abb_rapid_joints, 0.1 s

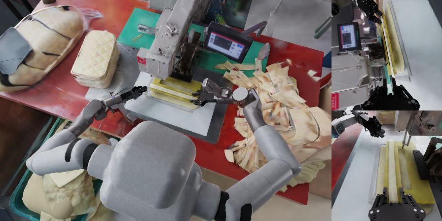R joints 62 40 -83 -72 42 2 53, 461 -27 43, -2 81 -58, 100 2 0, 32. L joints 26 47 2 -103 57 -25 8, 418 226 55, 77 -61 -21, -16 13 -98, 13. Camera -20 -46 1050, 34 12 -93, 34 -94 0
T_ROB_R: MoveAbsJ [62.4,39.7,-82.5,-72.3,42.1,2.4,53.3], vmax, fine, tool0;
T_ROB_R: g_MoveTo 32.1;
T_ROB_L: MoveAbsJ [25.5,46.8,1.8,-103.4,57.3,-25.1,8.0], vmax, fine, tool0;
T_ROB_L: g_MoveTo 12.8;

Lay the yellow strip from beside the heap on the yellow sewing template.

T_ROB_R: MoveAbsJ [63.1,40.2,-82.4,-73.5,42.0,4.1,53.4], vmax, fine, tool0;
T_ROB_R: g_MoveTo 33.6;
T_ROB_L: MoveAbsJ [28.5,47.8,-0.6,-104.6,56.6,-25.1,8.7], vmax, fine, tool0;
T_ROB_L: g_MoveTo 14.0;
